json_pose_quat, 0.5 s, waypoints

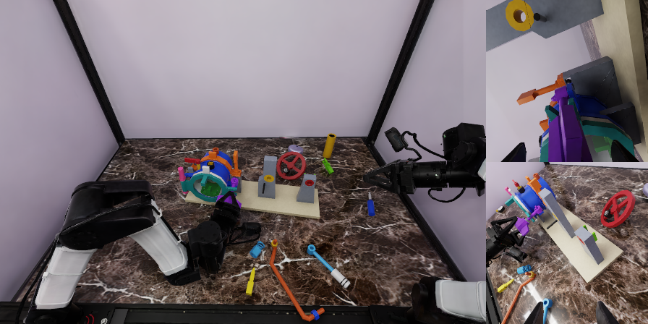R 262 -327 217, 45 76 -47, 67 -63 -39, 42. L 284 43 92, 99 -14 -2, 3 34 -94, 71. Camera -173 -25 634, 76 3 -65, 2 -100 -2
{"right": {"position": [0.262, -0.327, 0.217], "rotation": [0.350, -0.821, -0.247, -0.378], "gripper": 0.042}, "left": {"position": [0.284, 0.043, 0.092], "rotation": [0.544, -0.367, 0.613, -0.440], "gripper": 0.071}}

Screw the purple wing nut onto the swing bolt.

{"left": {"position": [0.286, 0.042, 0.092], "rotation": [0.499, -0.420, 0.578, -0.490], "gripper": 0.090}}
